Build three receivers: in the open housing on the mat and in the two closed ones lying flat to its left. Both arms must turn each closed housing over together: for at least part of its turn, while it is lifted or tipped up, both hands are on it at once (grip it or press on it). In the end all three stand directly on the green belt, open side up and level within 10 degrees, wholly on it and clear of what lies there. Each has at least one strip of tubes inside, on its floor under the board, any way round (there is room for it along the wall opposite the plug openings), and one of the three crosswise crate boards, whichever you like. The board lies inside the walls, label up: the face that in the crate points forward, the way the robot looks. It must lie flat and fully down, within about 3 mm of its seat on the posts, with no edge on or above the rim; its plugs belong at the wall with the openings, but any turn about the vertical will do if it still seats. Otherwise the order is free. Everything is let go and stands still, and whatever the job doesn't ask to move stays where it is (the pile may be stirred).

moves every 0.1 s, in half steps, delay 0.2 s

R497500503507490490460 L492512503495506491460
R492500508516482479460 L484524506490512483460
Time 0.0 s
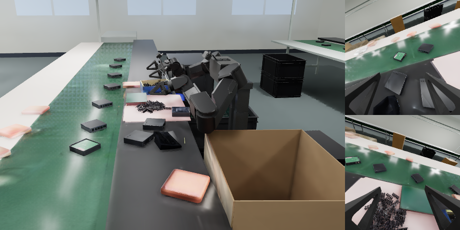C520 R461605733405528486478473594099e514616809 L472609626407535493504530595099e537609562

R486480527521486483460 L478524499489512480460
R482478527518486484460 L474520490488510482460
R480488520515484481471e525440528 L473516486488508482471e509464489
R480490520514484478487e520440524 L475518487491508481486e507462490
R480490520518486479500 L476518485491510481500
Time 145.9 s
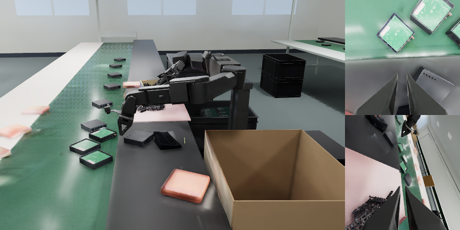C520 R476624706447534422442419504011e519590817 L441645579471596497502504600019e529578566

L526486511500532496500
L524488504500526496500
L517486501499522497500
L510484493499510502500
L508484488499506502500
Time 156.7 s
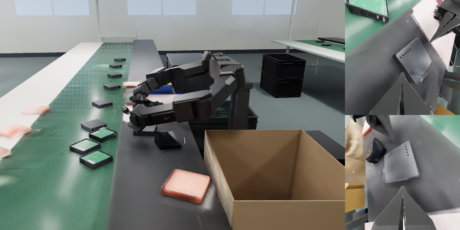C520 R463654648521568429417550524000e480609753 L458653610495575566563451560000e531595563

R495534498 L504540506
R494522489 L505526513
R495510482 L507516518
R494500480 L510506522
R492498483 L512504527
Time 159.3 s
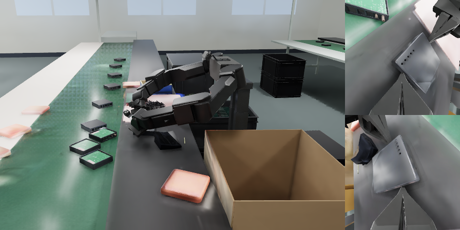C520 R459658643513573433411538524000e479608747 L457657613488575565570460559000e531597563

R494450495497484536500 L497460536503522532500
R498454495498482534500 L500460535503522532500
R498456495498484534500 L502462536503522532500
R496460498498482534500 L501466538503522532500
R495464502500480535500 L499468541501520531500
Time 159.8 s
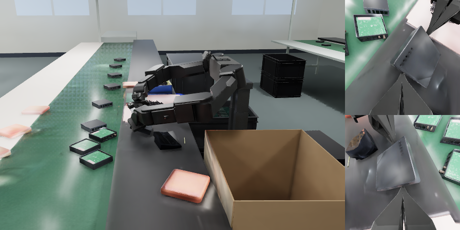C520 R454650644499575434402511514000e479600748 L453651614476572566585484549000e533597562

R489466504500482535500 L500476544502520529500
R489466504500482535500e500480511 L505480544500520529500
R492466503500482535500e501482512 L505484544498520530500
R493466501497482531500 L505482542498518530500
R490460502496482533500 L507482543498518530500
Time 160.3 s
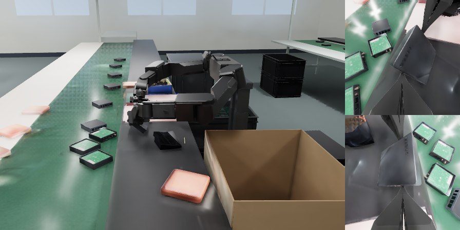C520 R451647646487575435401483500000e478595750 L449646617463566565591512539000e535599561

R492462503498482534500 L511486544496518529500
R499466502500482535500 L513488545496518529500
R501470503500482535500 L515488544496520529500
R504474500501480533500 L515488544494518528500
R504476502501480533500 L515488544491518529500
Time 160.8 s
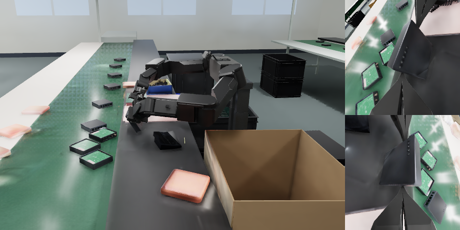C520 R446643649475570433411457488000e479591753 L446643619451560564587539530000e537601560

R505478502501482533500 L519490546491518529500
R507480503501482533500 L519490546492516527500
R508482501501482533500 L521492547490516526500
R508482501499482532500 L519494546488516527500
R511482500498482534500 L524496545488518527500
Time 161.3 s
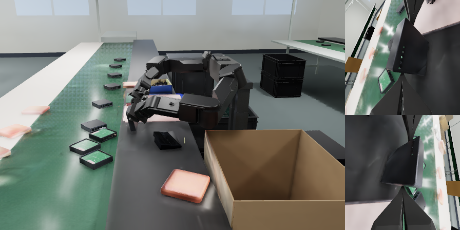C520 R443642652464564432428434477000e479589756 L444641622440553560575564518000e540603559

R515484500501482533500 L526500544488518527500
R521488498501482533500 L530502542487516525500
R521488496501484533500 L531506542487516525500
R528488497500486530500 L534504541486518527500
R532490497500486530500 L539510539485518524500
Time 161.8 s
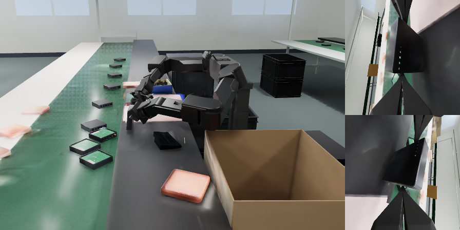C520 R442642654454553429453418469000e480589759 L444639625430544557555584502000e542605558

R537490495499486532500 L545510537486518522500
R540494494501486531500 L545510537485518524500
R544500493502488529500 L545512536483518523500
R543498493501488531500e502518505 L545516536484518521500
R545502492500488530500 L546516534483516523500
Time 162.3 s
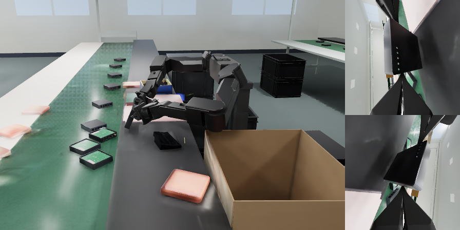C520 R445641656445541427481409464000e480591761 L447640626425536555531593483000e546606557

R545504492499490528500 L548520535484516521500
R547504492500488529500 L549522533484516521500
R545502492501488531500 L549518533485516524500
R550508491499492508500 L553524534495510502500
R556518492497494483500 L557532534504504480500
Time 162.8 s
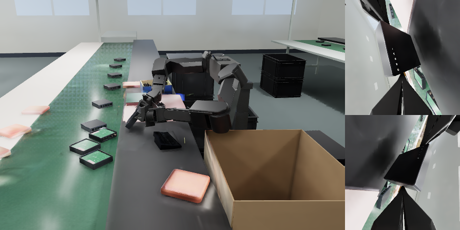C520 R450644656438526426509409461000e480595761 L452642627420526555505593463000e549607556

R556514492494496469500 L555522533509500471500
R551508494494498464500 L556518536513500466500
R540498494494500464500 L548508535512502468500
R535490491491500465500 L540502533510500467500
R531490490490500467500 L532494532509498469500
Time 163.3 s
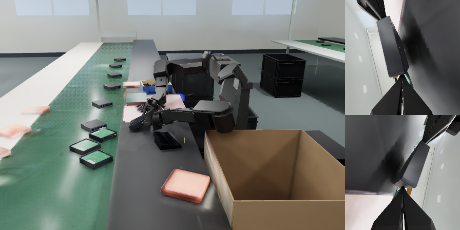C520 R459652658446542427483410460000e481598762 L461652628426544551532589469000e551605555

R528494491491500465500 L529494533511500470500
R527498492494500464500 L527498534511500470500
R521498492494502464500 L522500534509500471500
R515498491493504466500 L518502534511500470500
R511498490494504469500 L514502532513500471500
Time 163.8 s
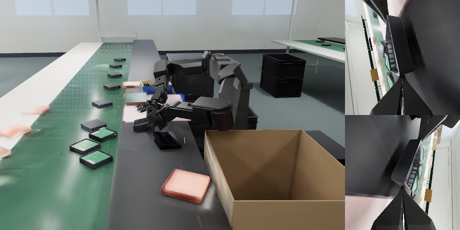C520 R465656658460557428452420463000e481599764 L467655628439563548561576477000e550603555

R508490488495502482500 L509498530509502484500
R506488487493502486500 L507498529508504486500
R510490487494502480500 L512504527511502481500
R508494486495502478500 L509504528509502480500
R504490486494500489500 L509500528508504488500
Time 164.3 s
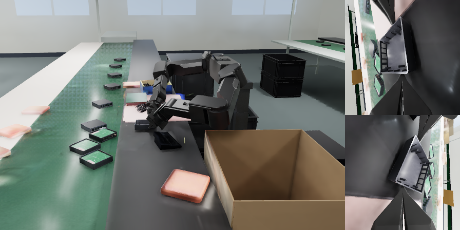C520 R467660659470565430434433466000e482600765 L469657629450571549576564485000e547603556

R508494486496500485500 L509500528509504484500e481510509
R513500486496502474500 L514506528511502474500
R508500486496502479500 L505502528511502481500
R506498485498500490500 L503498528508504492500
R509496484 L505492528505506498500
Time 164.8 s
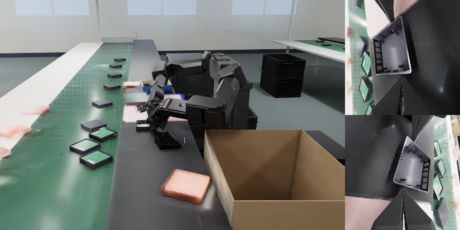C520 R468661659480568430422445470000e482600765 L470660629461577551586550490000e544603557

R509494484 L506492527505506498500
R511494485 L506492527504506500500
R511494485 L506492527504506500500
R512494483 L506492527504506500500
R511494485 L506490527506506501500
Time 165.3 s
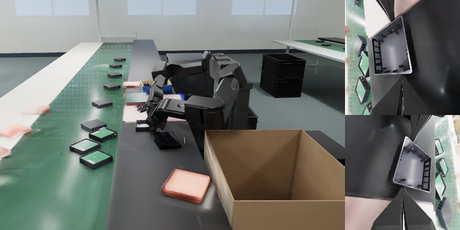C520 R467661659480569430421447470000e482600766 L470660629462577551586549490000e544603557

R511494485 L506490527506506501500
R509494504 L510492507504506500500
R505494524 L512492488504506500500
R501466531 L511478485
R500436529 L505468483
R496416520496500505500 L502460486
R494418534489502510500 L500460489
R503440556488504512500 L505462494
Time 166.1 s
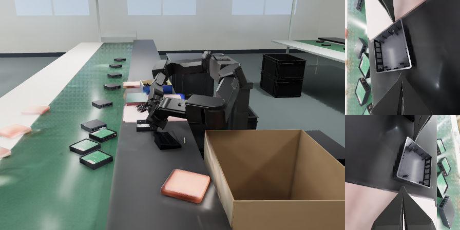C520 R468655663482569430420448469000e484597772 L471657628464576554586549489000e545601557

R508456576489504510500 L505458494500498500500
R511460575488504512500 L505462498498496499500
R512462571485504513500 L505468502495496496500
R517468575486504511500 L509472510496498494500
R513480554491504509500 L506478511
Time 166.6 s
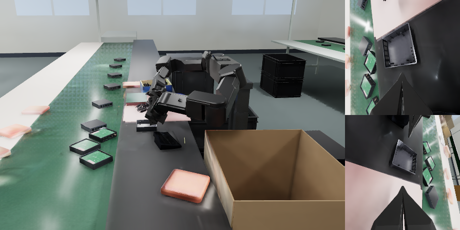C520 R469645678475560424423440478000e491593787 L471650626464578551588546491000e545598556

R512476551489502510500 L508490517498500495500
R512470556486502511500 L513494521495498491500
R514470576488506512500 L507490523494500493500
R505478562493506510500 L509490519
R511476553491504509500 L509494519498500495500
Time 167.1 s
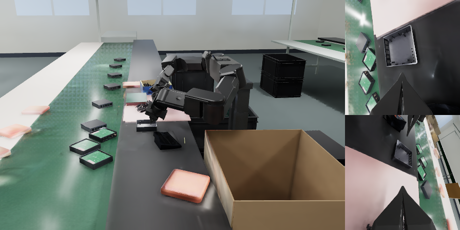C520 R471642693468552421427433486000e503594802 L471647627466582546591542493000e543596557

R513472554488502512500 L511496520497498492500
R513472578488506512500 L508494526495500491500
R505480563491508509500 L510494522498502495500
R510478552491506509500 L505496518497500497500
R516474553490502513500 L509498515494498493500
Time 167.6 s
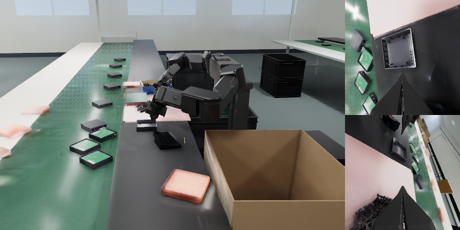C520 R472639709461543419430429496000e518592815 L472647631470585543593536495000e539595559

R517472575490506513500 L512494523495498491500
R507480564494508508500 L508494521
R513480554494506508500 L512496518498502495500
R520476553491502511500 L512496518497500492500
R521480575493508510500 L509494524495498491500
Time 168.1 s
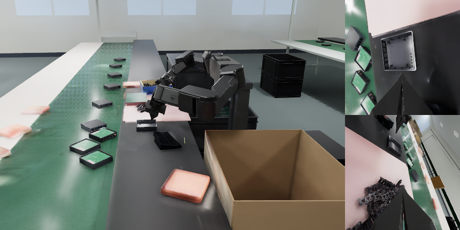C520 R475635721457534416434425504000e533589824 L472647632472589537595530498000e536594560

R512488562497510507500 L509494519
R519490550496506505500 L510496517498502495500
R531490553494502504500 L512496516497498492500
R533496574496508505500 L510494522494498493500
R522500560501510503500 L509496519495502496500
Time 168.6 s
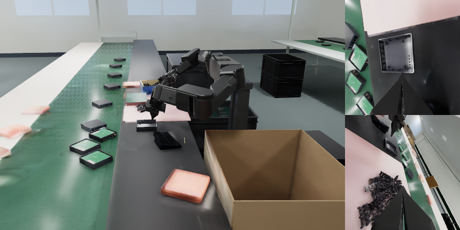C520 R479632734453525415438423512000e547586828 L472647635477592533597524501000e533593562

R526504549500506500500 L513496521498502495500
R536498551497504501500 L513496519497498492500
R540506572501510498500 L513494521495500491500
R529504557501508498500 L511494520498502495500
R530508546501506498500 L509496519498500495500
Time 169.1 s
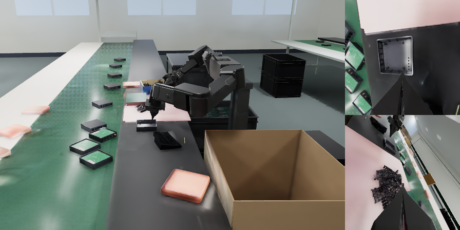C520 R486632750447522418438424519000e561581830 L473647637481594528598519504000e529591565

R539510550502506496500 L511496516495498491500
R548516569503512493500 L513494521495500491500
R533510554504510495500e545466492 L508494517
R535516544505508494500e533466490 L510496513496498494500
R542516543504506491500 L511498516495496491500
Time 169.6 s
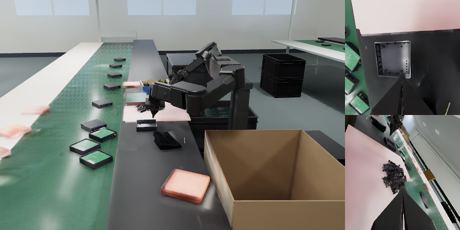C520 R495635762443524422436427524000e575575830 L473646640485596525599514506000e525590567

R549514557506510492500 L510496522495500491500
R538514548505508494500 L511496516498500495500e485472513
R539520539507506490500 L506496511496498494500e487468514
R548524539508506488500 L509494509492498492500
R562530547509508484500 L509496519495498491500
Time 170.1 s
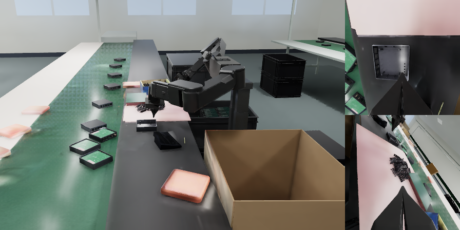C520 R503638770442529424431432527000e582568827 L474646642490597520599508511000e521587570

R546522540508508488500 L509498515496500494500
R542522534508506488500 L506496511496498494500e486468516
R550526535508504486500 L508496512495496491500e485462519
R562534547511506481500 L506494511492498492500
R544524539508506486500 L505498509496498494500
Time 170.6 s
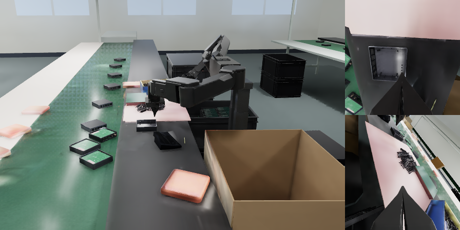C520 R515645777443539427425440527000e587563825 L475646646496599516599502513000e518583573

R541524536508504488500
R549528537506502485500 Le499470508
R561536549509504480500 Le499466508
R543526541508504486500 L500496496
R538526537508502486500
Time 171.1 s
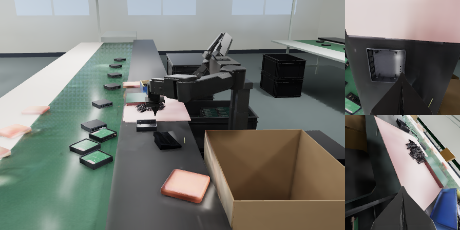C520 R527652786447549431418451528000e589560823 L476646646498599513599500514000e516579576

R546532540507498484500
R556540551509498480500
R539530541508500486500 Le499478508
R536532538506496485500 Le499474508
R539538539505492483500e465506509 L499496497
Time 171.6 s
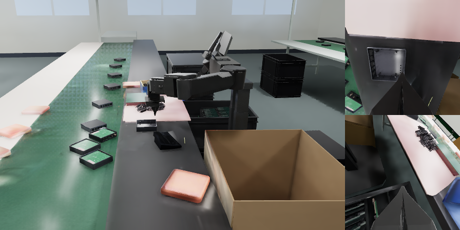C520 R537659795454559434412461526000e586559823 L476646647498599515599499514000e516577577

R545550551506492476500
R532536536505492485500
R525536537504490486500
R529544543504484482500
R532554551505482478500
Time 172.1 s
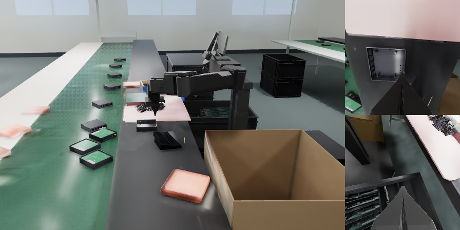C520 R545667803467565432406473520000e579562826 L476646647498599514599500514000e516575578

R526556551504484480500
R526560551504484480500 Le500486504
R524564550503482479500 Le500486504
R517568545503486484500
R512568542506488487500
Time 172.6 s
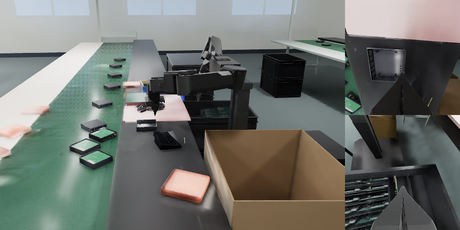C520 R551681813489569428401490506000e567572829 L475645647498599514599500514000e516573578

R511562535503490488500
R506540527503494493500e454542499 L503504499
R504534521504496495500
R498530514
R484530512
